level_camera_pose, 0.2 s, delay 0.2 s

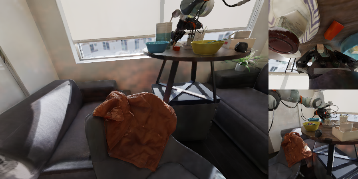R 313 98 948, -24 89 39, -86 0 -52, 30. Camera 148, -3 47 88, 100 6 0
R578525487476589539414500448030

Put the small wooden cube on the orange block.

R578517470492589544402500482000
